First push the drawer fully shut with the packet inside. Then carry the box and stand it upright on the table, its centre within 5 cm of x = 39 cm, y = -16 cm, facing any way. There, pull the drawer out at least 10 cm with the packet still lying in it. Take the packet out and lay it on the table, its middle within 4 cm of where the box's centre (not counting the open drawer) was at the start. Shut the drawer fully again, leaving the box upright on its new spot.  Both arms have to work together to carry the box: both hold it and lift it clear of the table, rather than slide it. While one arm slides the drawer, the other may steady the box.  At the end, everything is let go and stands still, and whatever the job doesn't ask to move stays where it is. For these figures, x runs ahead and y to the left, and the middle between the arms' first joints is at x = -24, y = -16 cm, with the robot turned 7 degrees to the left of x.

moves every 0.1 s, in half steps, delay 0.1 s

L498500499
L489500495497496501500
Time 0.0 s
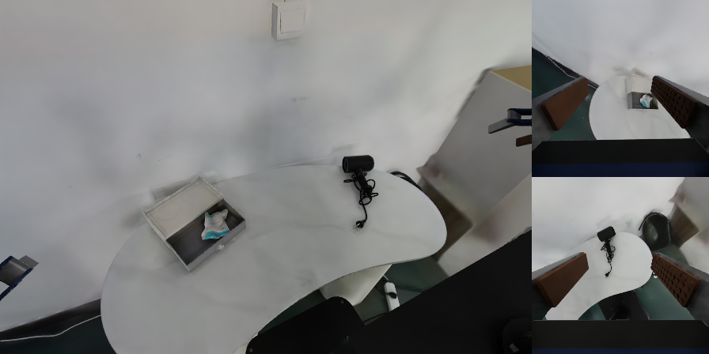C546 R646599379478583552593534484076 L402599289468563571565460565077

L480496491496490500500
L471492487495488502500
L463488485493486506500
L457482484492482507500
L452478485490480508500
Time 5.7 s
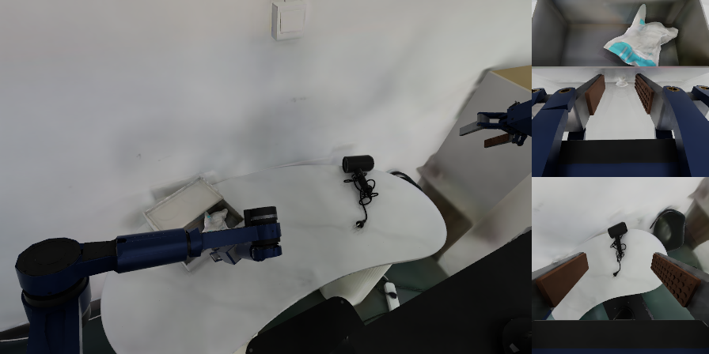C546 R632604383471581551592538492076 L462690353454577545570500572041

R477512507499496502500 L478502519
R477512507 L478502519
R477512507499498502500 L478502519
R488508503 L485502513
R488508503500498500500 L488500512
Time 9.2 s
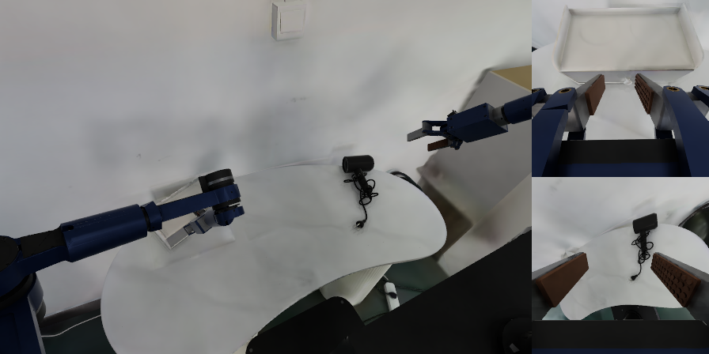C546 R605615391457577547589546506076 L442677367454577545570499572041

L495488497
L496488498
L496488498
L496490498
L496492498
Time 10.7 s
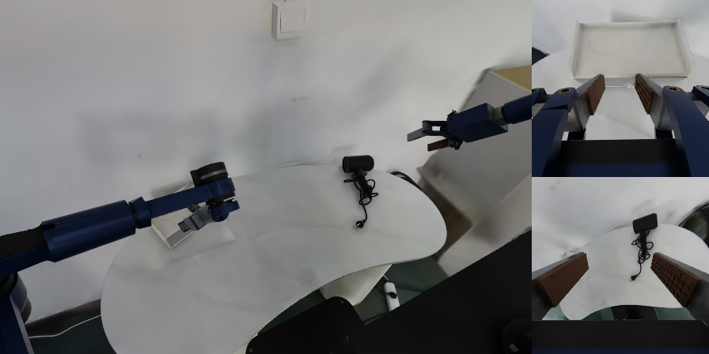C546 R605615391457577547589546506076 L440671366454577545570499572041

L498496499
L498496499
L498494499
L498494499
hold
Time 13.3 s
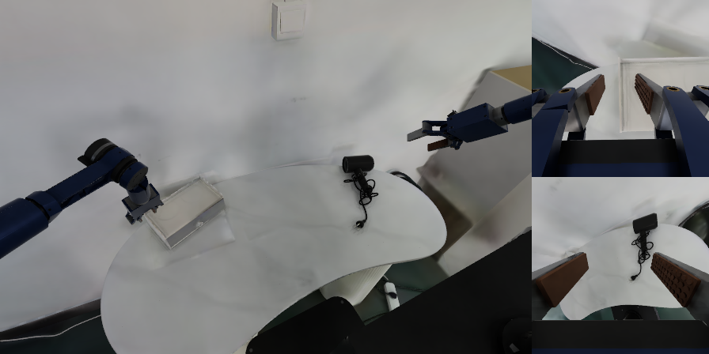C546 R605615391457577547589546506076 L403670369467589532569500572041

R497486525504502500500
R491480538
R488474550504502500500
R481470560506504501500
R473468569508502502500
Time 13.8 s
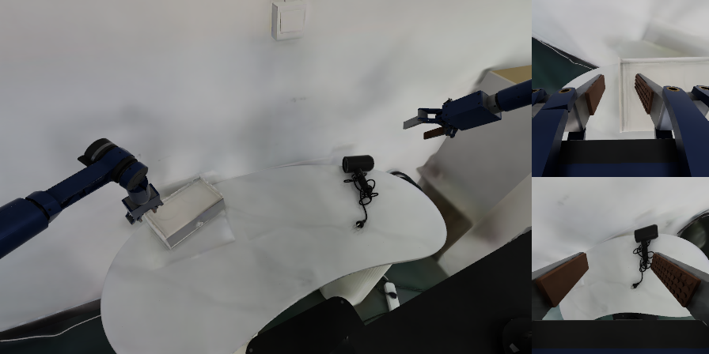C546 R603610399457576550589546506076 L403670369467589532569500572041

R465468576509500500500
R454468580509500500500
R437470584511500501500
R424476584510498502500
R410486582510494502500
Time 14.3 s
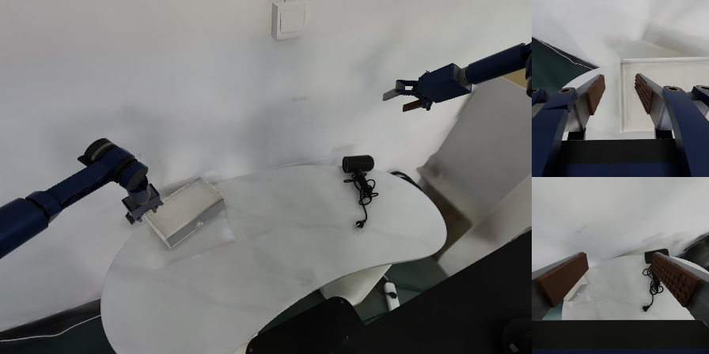C546 R590600422456569558588547509076 L403670369467589532569500572041

R395496580510492502500
R380510570508490502500
R367526560506488501500
R356540546505486503500
R347556531505482503500
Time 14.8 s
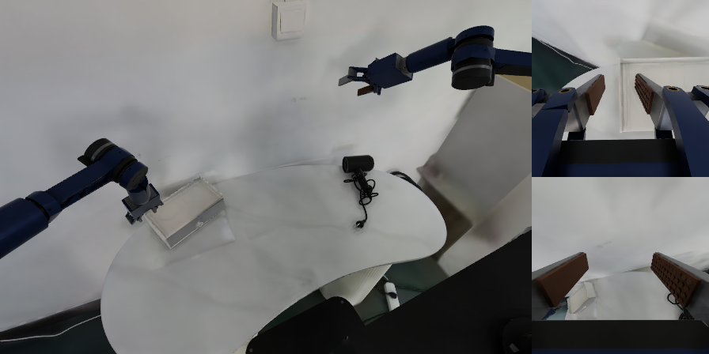C546 R560600442449562560585549520076 L403670369467589532569500572041

R343572516503480503500
R341588495500480504500
R342600476498480504500
R344608457497478503500
R352614439496478505500
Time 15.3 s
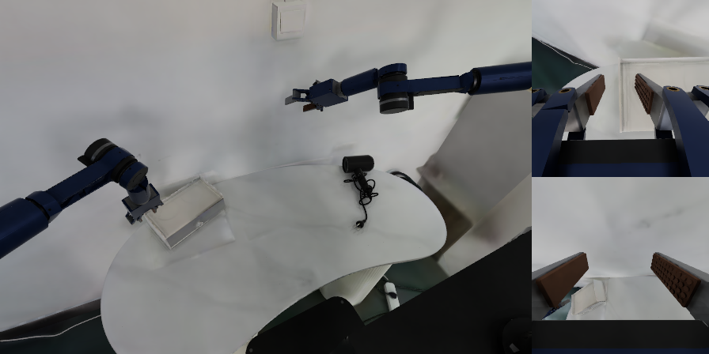C546 R523617444438559552578552534076 L403670369467589532569500572041

R361618423495478506500
R374618409494476504500
R388614400492478503500
R400606392491480505500
R414598390489480504500
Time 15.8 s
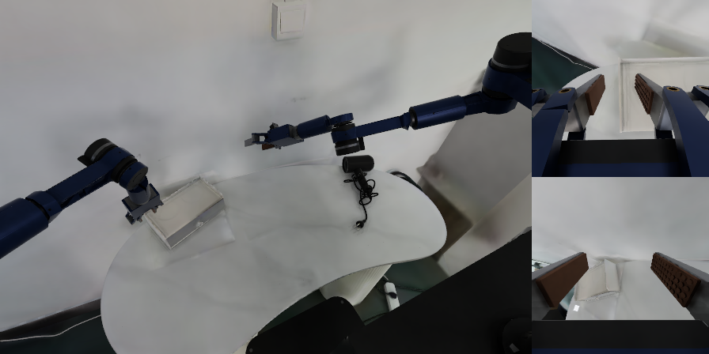C546 R485648422425557534566559547076 L403670369467589532569500572041

R428588394490482502500
R439576402492486503500
R452562412492488503500
R465548427495490502500
R476534447497492503500
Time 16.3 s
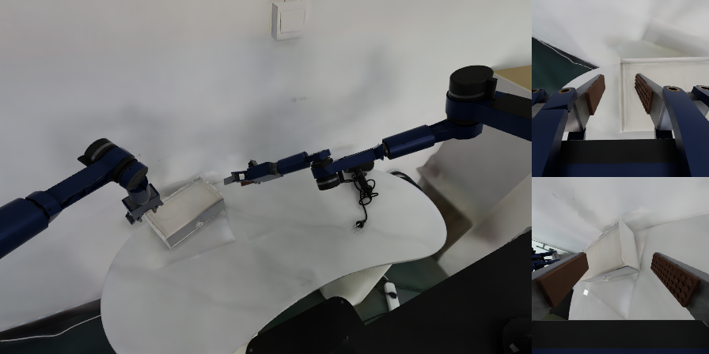C546 R468667398420556519557564551076 L403670369467589532569500572041

R486520467
R496508489
hold
hold
hold
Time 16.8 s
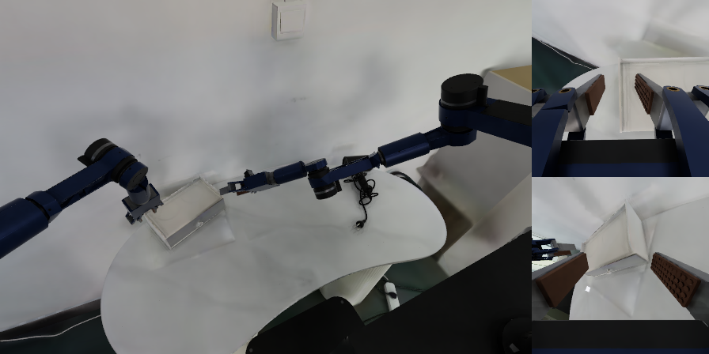C546 R466671392418556516555565552076 L403670369467589532569500572041

hold
R500500500498500499482 L500512500500500500489
R500500500498500499482 L500524500500500500489
R500500500500500500486 L501528498500500500492
L501526498
L500522500
L500520500
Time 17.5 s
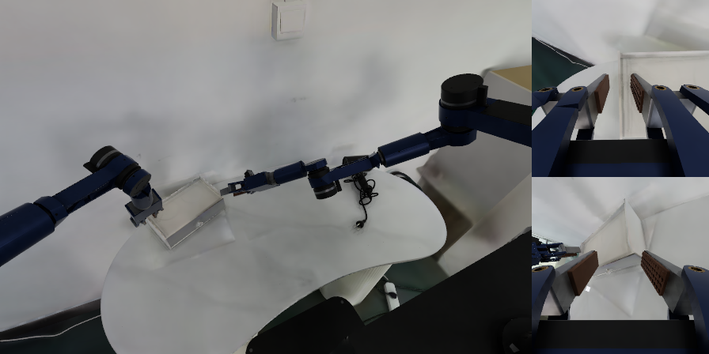C546 R466671392419556516555565552056 L403675369467589532569500572029

L500510500500500500470
L501502498500500500470
L500500500500500500482
hold
hold
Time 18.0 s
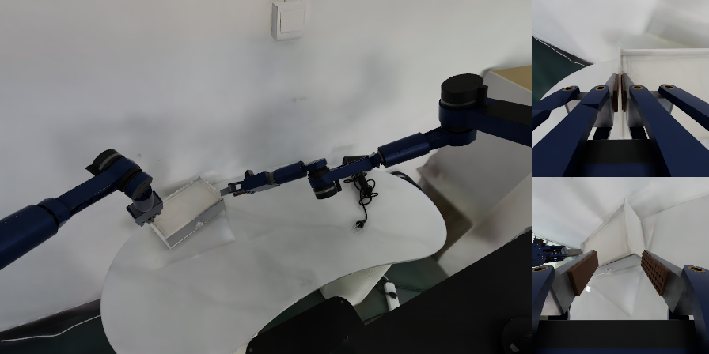C546 R466671392419556516555566551056 L403678369467589532569500572003

hold
L499490506497506505497
L500482513494512508497
L502478519493516510497
L503478517494514508497
L503478517494514508497
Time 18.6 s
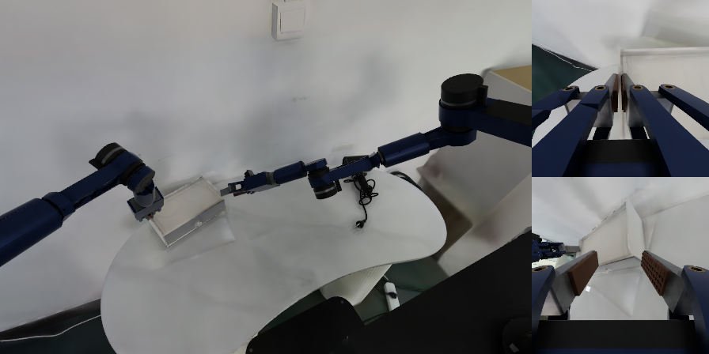C546 R466671392419556516555566551056 L403675371464588532574506567003

L502478519494514508497
L505478518494514508497
L505480518494512508497
L504488511497508505497
L505490509497508505497
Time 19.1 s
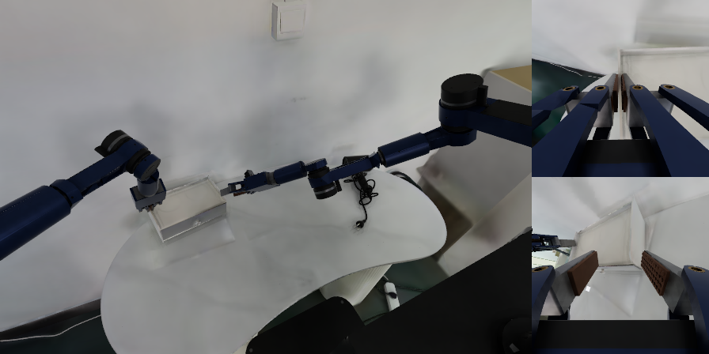C546 R466671392419556516555566551056 L403669375461587532580515558003

L504488511495510506497
L505486513495510506497
L504486511496508505497
L504488511497508505497
L504490511497508505497
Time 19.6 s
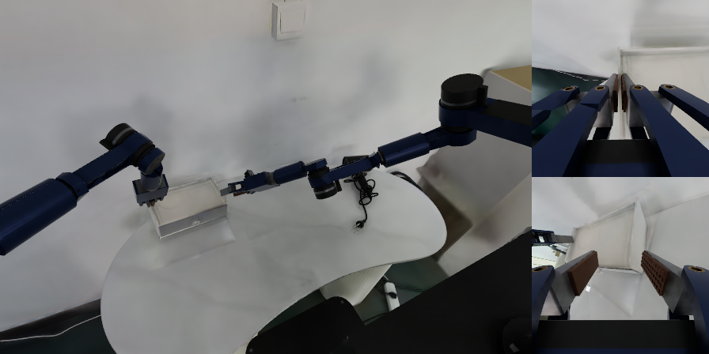C546 R466671392419556516555566551056 L404666378459586532583521551003

L503492508497506503497
L504494506497506503497
L504492506498506504497
L504494506498506504497
L502494505
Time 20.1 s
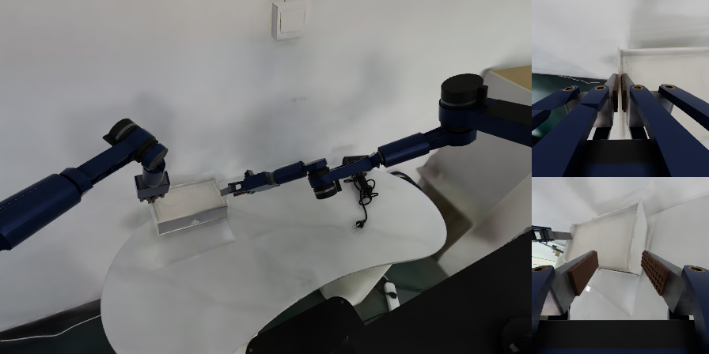C546 R466671392419556516555566551056 L405664380458585532585524547003

L502494505497504503497
L502494505497504503497
L503496503499504502497
L503496503499504502497
L501496503
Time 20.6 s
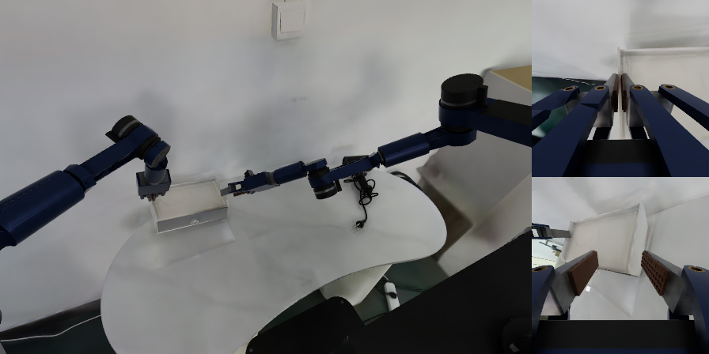C546 R466671392419556516555566551056 L405663381458585532586527544003

L503496503499504502497
L503496503
L501496503497504503497
L501498503
L502498505
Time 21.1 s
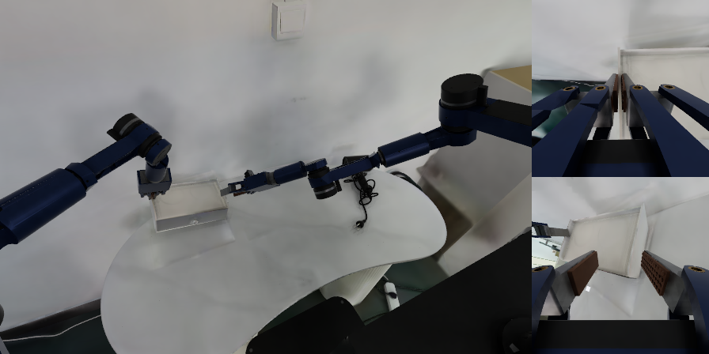C546 R466671392419556516555566551056 L406662382457584532587529541003

L502496505499504502497
L503496503
L501496503499502502497
L501496503
hold
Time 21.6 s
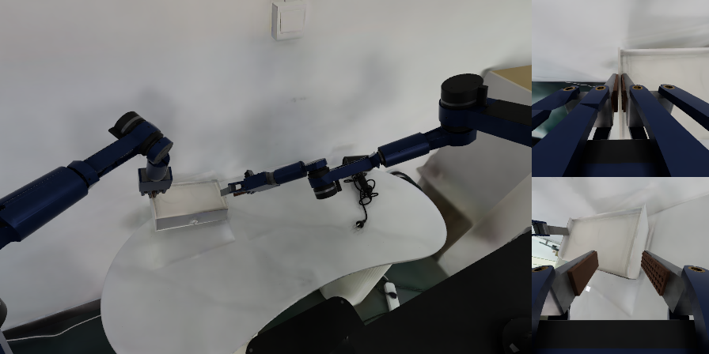C546 R466671392419556516555566551056 L406661382457584532587530539003

hold
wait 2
R497512503500500500494
R494522504500500500493
R492524503500500500494
R492522503
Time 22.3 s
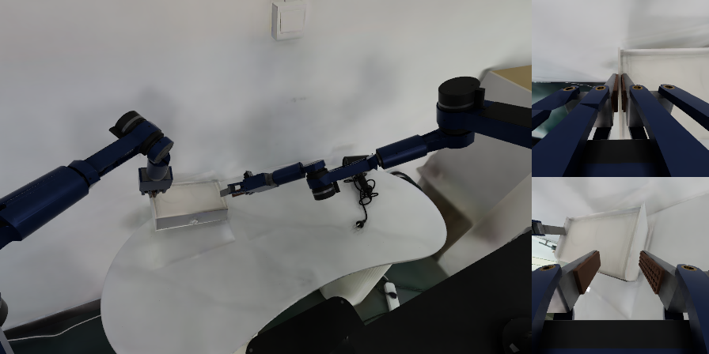C546 R465673393419556516555566552050 L406661383457584532587530539003

R495522502
R496520500
R496514500
R497514501
R497514503
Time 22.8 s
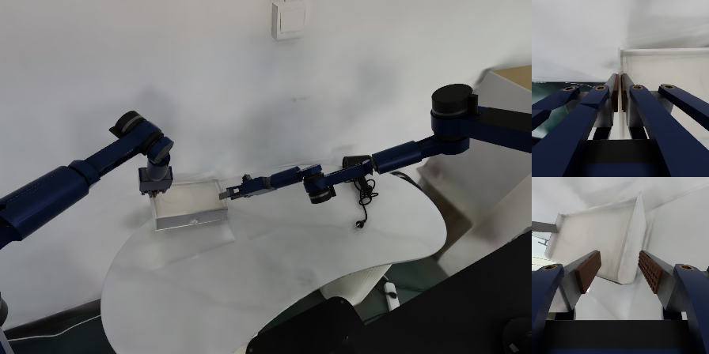C546 R464678394419556516555566552050 L406661383457584532587530539003

R497510501
R498504499500500500460
R498502499500500500460
R500500500500500500461
R500500500500500500480
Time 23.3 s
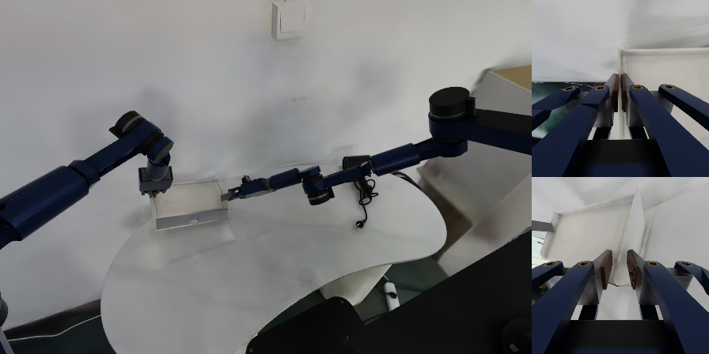C546 R463680394419556516555565552020 L406661383457584532587530539003

R500500500500500500489
R500500500500500500489
R500500500500500500489
R505490503 L505490503
R514480504 L514480504
R516478508 L516476508
R516476509 L515476507
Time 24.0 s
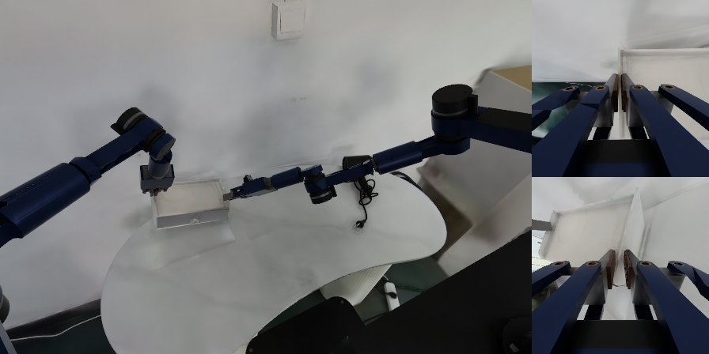C546 R465678394419556516555566551011 L408658383457584532587530538003

R509486504 L509486504
R503494503 L502496501
L500500500
hold
R510494502501500498490 L507500503501500498497
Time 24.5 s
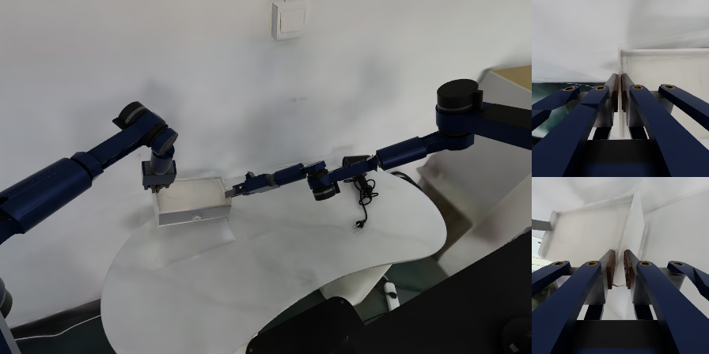C546 R467676395419556516555565551011 L410656384457584532587530538003

R519488507503500495490 L515498507502500496497
R522482510503500495490 L518496508503500495497
R522482510502500496490 L519496507
R514488508 L512496503502500496497
R516492508502500496490 L513502506503500495497
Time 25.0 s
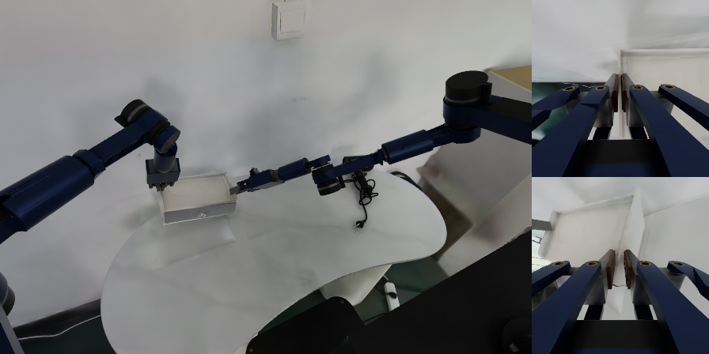C546 R471673396421559516558563552011 L413656385459585533588527539003

R524494509503500495490 L518508508503500495497
R525494512503500493490 L523510508503500495497
R525494512503502493490 L523510508503500495497
R523494508 L519508507503500495497
R523496508502500496490 L519508507503500495497
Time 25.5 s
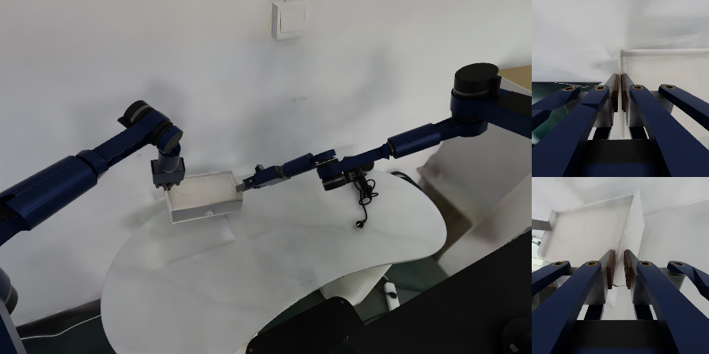C546 R477671398424563518561559553011 L419657387464586535590522539003

R525496512503500495490 L523510508503500495497
R525494512503500493490 L524512511503500495497
R526494510503500493490 L523512508503500495497
R526494510503500495490 L523512508503500493497
R518496508 L515508505
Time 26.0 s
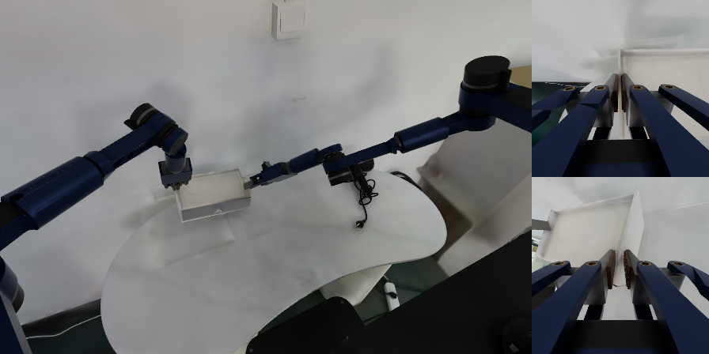C546 R484671401428567520565554554011 L425660389469587538591516539003

R518496508502500496490 L517508506502500496497
R523498508503500495490 L523510508503500495497
R526496510503500495490 L524512509503500495497
R526496510503500493490 L523512508503500495497
R525496512505500494490 L523512508503500493497
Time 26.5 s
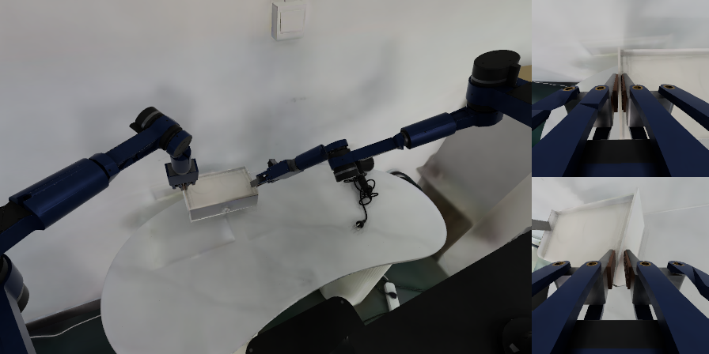C546 R490670403431569521567550555011 L430662391473588540591511539003

R516496508 L515508507
R516496508502500496490 L515508507500500496497
R523496508503500495490 L523510508501500494497
R526494510503500495490 L524510509503500495497
R526494510503500495490 L524510509503500495497
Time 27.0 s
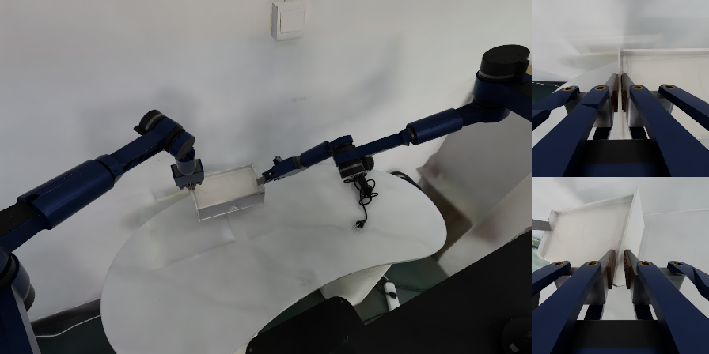C546 R496669405435572523570545556011 L436664394478588541592505539003

R525494512503500493490 L524512509503500495497
R516496508 L515508505
R516498508 L515504505
R523500508 L524504509501500498497
R526500510 L528504511
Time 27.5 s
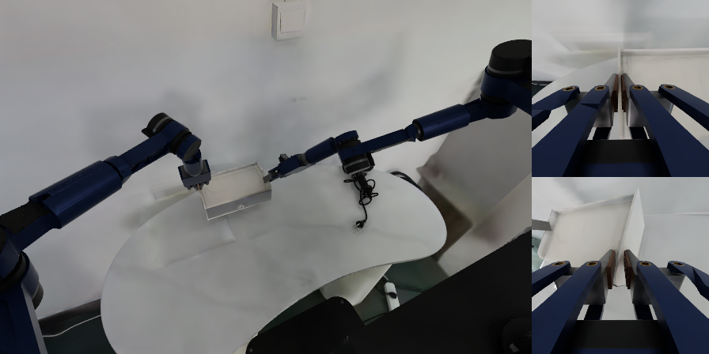C546 R502669407437574524571542557011 L441666396481588543592501539003

R528498511501502498490 L525504512
R528500511 L526504510501500498497
R522500510 L523504508
R524500511 L523502508
R526498510 L526500510
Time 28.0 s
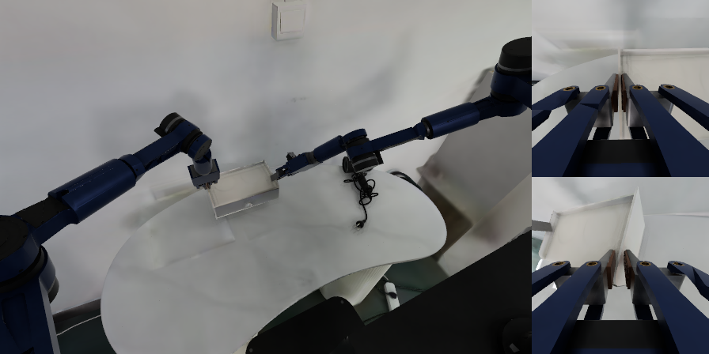C546 R507669409438575525572541556011 L447668398482588543592500539003

R528498511 L525500512
R527500513 L525500512
R527500513 L528500511500502500497
R526500510 L526500510
R526500510 L526500510
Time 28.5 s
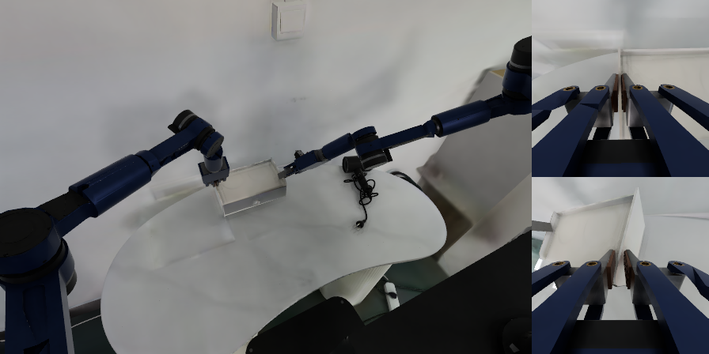C546 R515669412438575525572541556011 L455668401482588543592500539003

R528500511 L526500510
R527500513 L526500510
R527500513501502498490 L526500510
R528500511 L526500510
R526498510 L526500510
